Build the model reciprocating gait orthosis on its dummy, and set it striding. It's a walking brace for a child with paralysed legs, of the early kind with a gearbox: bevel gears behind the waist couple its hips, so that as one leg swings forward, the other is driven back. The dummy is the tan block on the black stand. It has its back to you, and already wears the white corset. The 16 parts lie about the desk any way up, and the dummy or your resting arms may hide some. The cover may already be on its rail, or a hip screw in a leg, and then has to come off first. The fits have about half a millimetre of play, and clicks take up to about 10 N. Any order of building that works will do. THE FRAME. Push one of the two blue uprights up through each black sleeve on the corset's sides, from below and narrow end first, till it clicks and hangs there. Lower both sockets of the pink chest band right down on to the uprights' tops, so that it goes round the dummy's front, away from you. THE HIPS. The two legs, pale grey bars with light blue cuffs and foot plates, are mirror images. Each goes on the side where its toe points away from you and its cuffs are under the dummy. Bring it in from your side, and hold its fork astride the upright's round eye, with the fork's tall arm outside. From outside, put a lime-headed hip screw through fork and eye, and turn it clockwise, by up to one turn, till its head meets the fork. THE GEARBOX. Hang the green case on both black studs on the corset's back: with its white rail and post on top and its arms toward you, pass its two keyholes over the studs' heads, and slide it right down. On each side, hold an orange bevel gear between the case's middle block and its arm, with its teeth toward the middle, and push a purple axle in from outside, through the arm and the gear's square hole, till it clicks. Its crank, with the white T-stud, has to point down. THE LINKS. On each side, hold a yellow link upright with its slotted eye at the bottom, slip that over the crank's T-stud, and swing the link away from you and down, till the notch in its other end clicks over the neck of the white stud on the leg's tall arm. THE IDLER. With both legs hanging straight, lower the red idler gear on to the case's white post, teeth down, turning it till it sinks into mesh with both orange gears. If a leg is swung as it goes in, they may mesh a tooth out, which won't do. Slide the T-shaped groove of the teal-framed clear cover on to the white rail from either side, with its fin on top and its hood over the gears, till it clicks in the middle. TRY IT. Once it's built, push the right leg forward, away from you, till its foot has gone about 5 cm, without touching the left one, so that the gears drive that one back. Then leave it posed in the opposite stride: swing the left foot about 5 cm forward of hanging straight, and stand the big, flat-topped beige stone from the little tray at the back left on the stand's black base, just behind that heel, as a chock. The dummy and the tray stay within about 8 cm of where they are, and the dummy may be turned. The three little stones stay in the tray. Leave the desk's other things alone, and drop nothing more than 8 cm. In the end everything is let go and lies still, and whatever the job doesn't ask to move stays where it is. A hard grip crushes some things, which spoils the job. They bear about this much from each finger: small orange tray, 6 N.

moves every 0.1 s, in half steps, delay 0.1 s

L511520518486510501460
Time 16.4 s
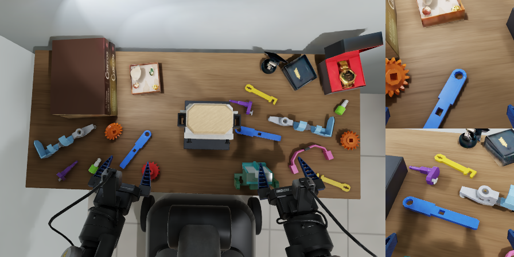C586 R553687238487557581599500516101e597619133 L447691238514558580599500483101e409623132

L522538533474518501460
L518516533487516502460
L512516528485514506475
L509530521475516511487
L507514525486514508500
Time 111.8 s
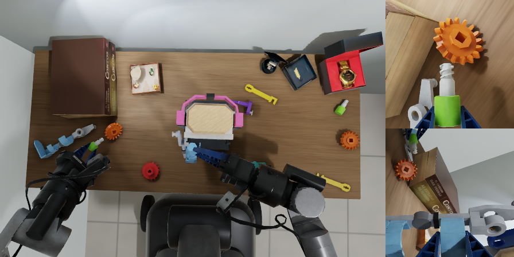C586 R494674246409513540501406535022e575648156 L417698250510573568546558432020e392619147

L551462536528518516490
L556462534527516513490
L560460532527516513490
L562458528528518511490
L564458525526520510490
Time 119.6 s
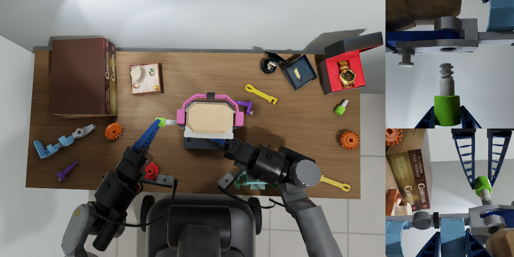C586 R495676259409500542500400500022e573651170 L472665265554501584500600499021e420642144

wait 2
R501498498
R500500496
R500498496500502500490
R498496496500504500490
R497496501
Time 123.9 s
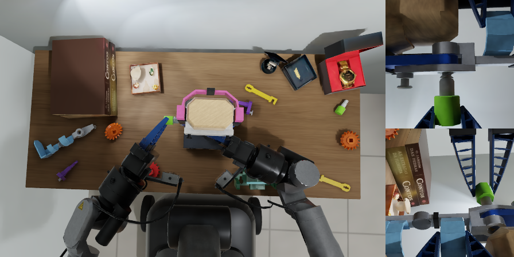C586 R496676261411500545501400501022e574651170 L478665266558501581499600500021e418643148

L510500499
L513500498
L516500495
L516500495
L515500494
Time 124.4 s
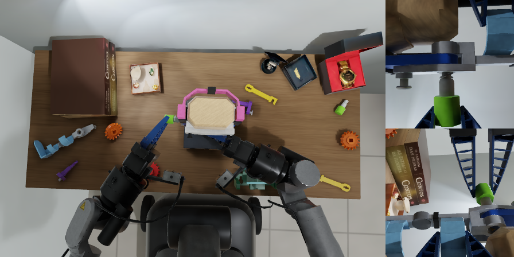C586 R496676261411499545501400501022e575651170 L478664267557501582499600500020e419644148

L514502492
L514502492
L514502492
L514502492
L514502492
R498500496 L514502492
R498500496 L514502492
R498502496 L514502492
R497502498 L514502492
R498502496 L514502492
R498500496 L514502492
R498502496 L514502492
R498502496 L509502492
R498502496 L506502494
R498502496 L503500495
R497502498 L501500494
L498500495
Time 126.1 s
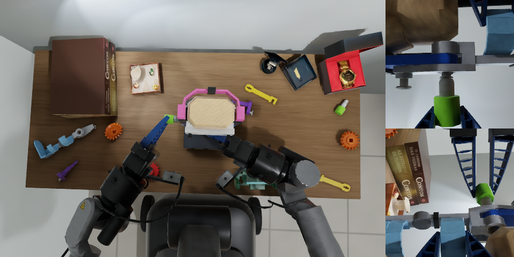C586 R496676261411499545501400501022e575651170 L478665267558501582499600500020e418643149

L495500497
L492498498
L491498500
L494498499
L494498499
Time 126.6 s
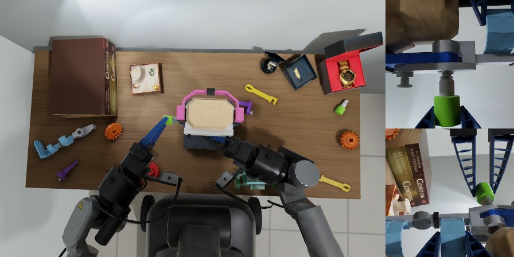C586 R495676261411500545501400501022e575651170 L477665266559501581499600500020e417643149

L496498500
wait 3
R502498501 L503498499
R502498501497498501490 L507498499
L510498499
L513500498
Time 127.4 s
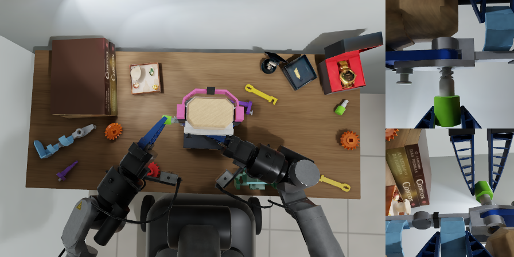C586 R496676261410500544501400502022e575651170 L477665266558501581499600499021e417643149

L515500497
L518500496
L517500498
L518500496
L516502495
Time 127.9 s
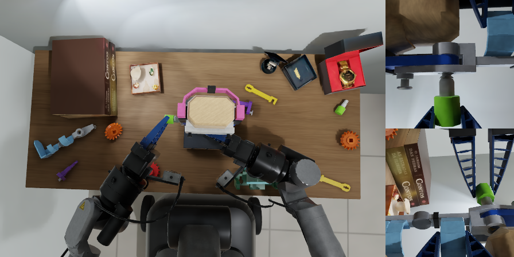C586 R496675261410499545502400502022e575651171 L478664267557501582499600500021e418643149

R498502496 L515502494
R498502496 L515502494
R498502496 L515502494
R498502496 L513502494
R498502496 L513502494
R498502496 L513502494
R498502496 L513502494
R498502496 L513502494
R498502496 L513504494
R498502496 L513504494
R498502496 L513502494
R498502496 L513502494
R498502496 L508502493
R498502496 L503502495
R498502496 L500502496
L498502496
hold
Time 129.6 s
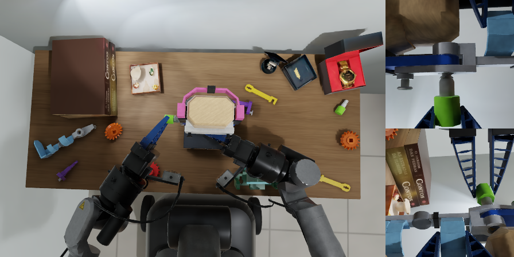C586 R496676261410500544501400502022e575651171 L478664267558501581499600500021e418643149

L497500498
L494500499500498500490
L493500501
L493500501
L490500501
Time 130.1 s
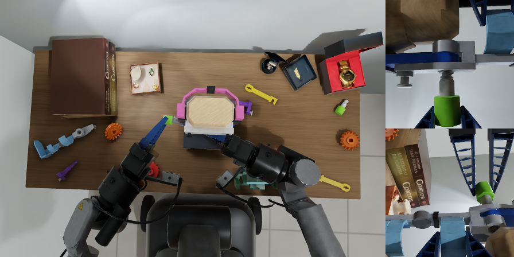C586 R496675261410500544501400502022e575651171 L477664266558501582499600500021e418643148

L490500501
R501500498 L494502499
R499500497501498498490 L496504495
R498500495e511496504 L497504494
R499500493503498499490 L496504495
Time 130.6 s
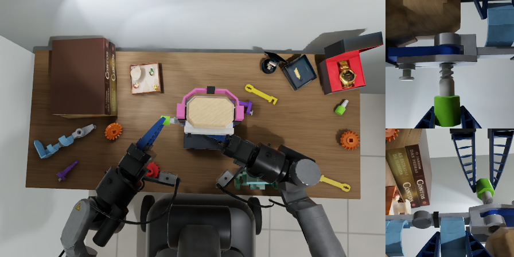C586 R496676261410500544501400502022e576651171 L476664266558501582499600500021e417643148

R498500492 L496502495
R498498492503498499490 L496502495
R498498495 L499502497
R498498496
R498498496
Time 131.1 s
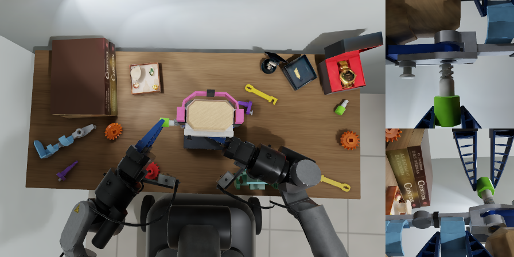C586 R496676260410500543500400500022e576651170 L475664265558501582499600500021e417642147

R498498496
R498498496
R498498496
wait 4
R500498500502502501490 L499502502
L500502504
R501500503502504501490
R500500504504506500490
R501500503504508500490
R501500503503506502490
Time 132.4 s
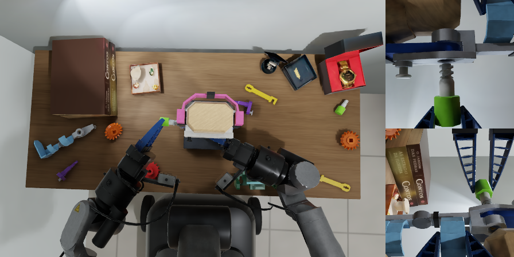C586 R496676260411499546500400497022e575651169 L475665265558501582499600500021e418642147

R501500503503506502490
R502500504503506499490
hold
hold
hold
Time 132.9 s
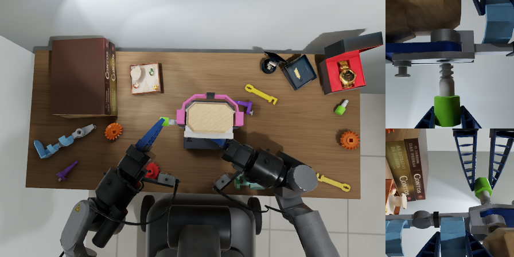C586 R496676260412498548500400495022e573651167 L475665265558501582499600500021e418642147

hold
R501502503
R502502505
R502502505
R501502503
hold
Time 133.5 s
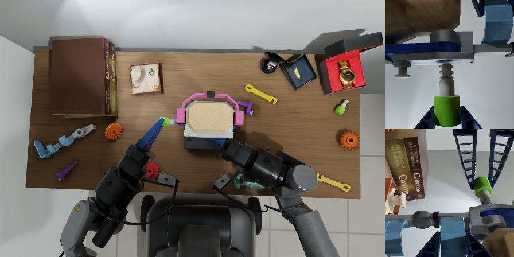C586 R496676260413498548500400495022e573651168 L475665265558501582499600500021e418642147

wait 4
R501502503502500501490
R501502503506500501490
R501502503506502501490
R501502503504502500490
R501502503504500500490
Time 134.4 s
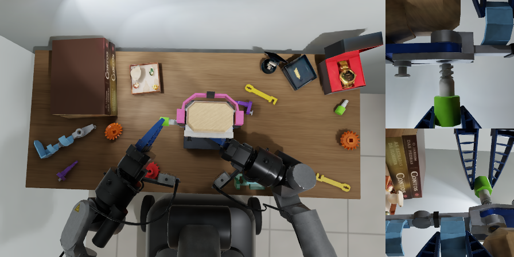C586 R496676261413495549500400491022e572652168 L475665265558501582499600500021e418642147

R502502501507500499490e506500510
R501502503507500499490e507498511
R502502501504500500490
R500502500
hold
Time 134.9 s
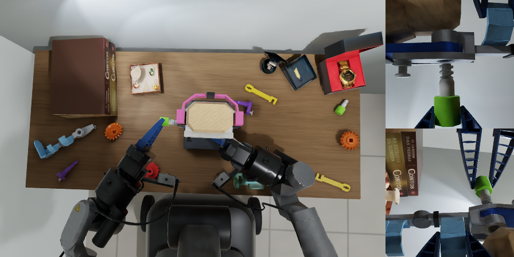C586 R496676261413493549500401486022e572652170 L475665265558501582499600500021e418642147

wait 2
L502500501
L505500503
L508500502
L509500500
L507500499
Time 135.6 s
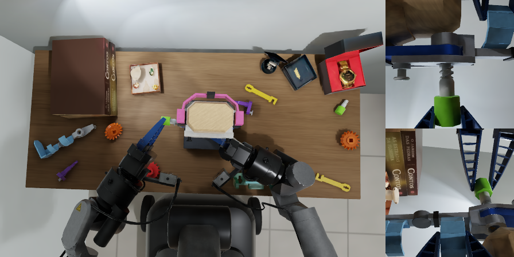C586 R496676262413493549500401486022e572652170 L476665266557501582499600500021e418643147

L509498500
L512500500
L514500496
L515500494
L516500495
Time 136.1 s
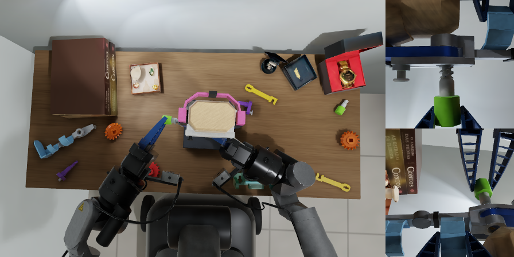C586 R496676262413493550500401486022e572652170 L477665266556501583499600499021e419643148

L516500495
L516500493
L516500493
L516500493
L516500493
L514500492
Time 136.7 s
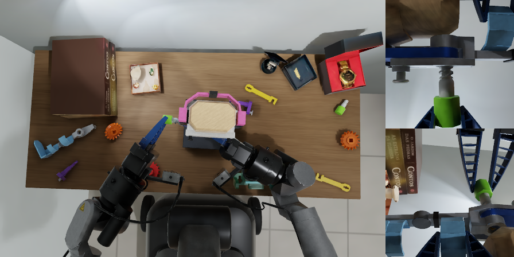C586 R496676262413493549500401486022e572652170 L478665266557501582499600499020e419643148

L505500496
L506500497
L506498497
L505500496
L505500496
L505500498
L505500498
L505500496
L505500496
L505500496
L505498496
R497498501 L505498496
L505498496
L505498496
L504498498
Re509498505
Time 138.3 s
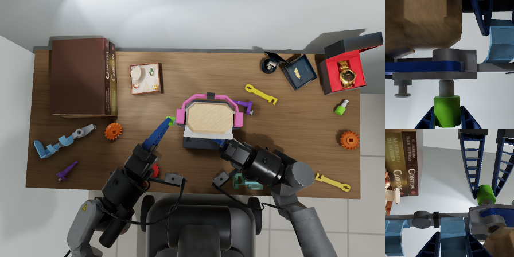C586 R495676261413493549500401486022e572652170 L479665266557501582499600499020e419643148

Re509498505
hold
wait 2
L504498500
R501496503 L506498501
R501496503 L507498499
